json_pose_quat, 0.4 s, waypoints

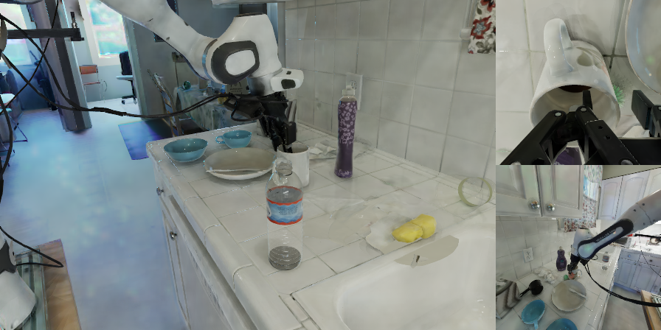R 691 2 88, 25 -1 -97, 4 100 0, 45. Camera 168 -688 405, 47 79 -38, 85 -53 -6
{"arm": {"position": [0.691, 0.002, 0.088], "rotation": [0.124, 0.022, 0.992, -0.001], "gripper": 0.045}}

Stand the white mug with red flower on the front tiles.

{"arm": {"position": [0.696, 0.001, 0.084], "rotation": [0.129, 0.022, 0.991, -0.001]}}
